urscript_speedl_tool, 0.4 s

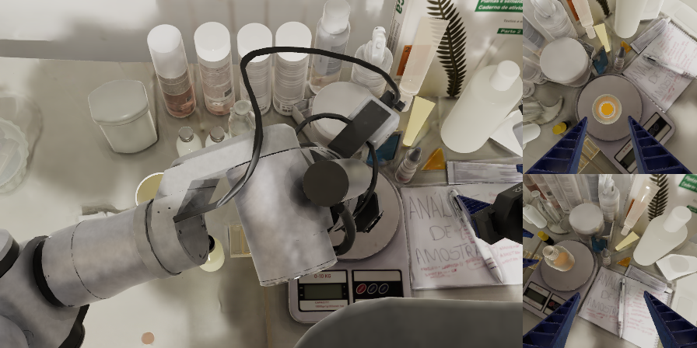R 275 674 261, -29 77 57, 89 0 46, 85. L 109 707 272, 38 83 41, 74 0 -67, 53. Camera 865, 0 93 38, 100 0 0

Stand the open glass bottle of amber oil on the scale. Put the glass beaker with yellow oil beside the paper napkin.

speedl(in_tool([0.000, 0.000, 0.000, 0.00, 0.00, 0.00]), a=5) # right
rq_move(45) # right
speedl(in_tool([0.000, 0.001, -0.002, -0.01, 0.00, 0.00]), a=5) # left
rq_move(121) # left
